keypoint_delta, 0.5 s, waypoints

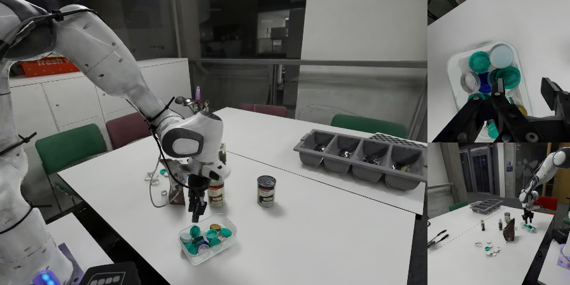R -97 530 590, -23 97 -8, -31 1 95, 48. Camera 636, -2 42 91, 100 6 0

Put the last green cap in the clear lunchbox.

R349486556509503499528505519
